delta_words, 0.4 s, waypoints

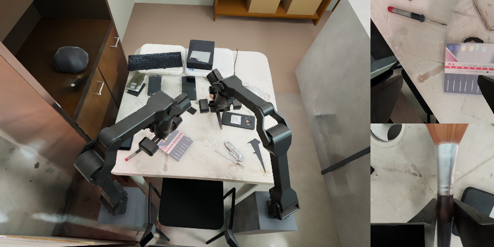R 156 823 541, -2 98 19, 99 -1 12, 14. L -96 729 339, -18 98 -1, 56 11 82, 86. Camera 866, 0 87 50, 100 0 0

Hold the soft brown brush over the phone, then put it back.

R right 81 up 15 near 27 tipaway 0 close 10 L right 0 open 1
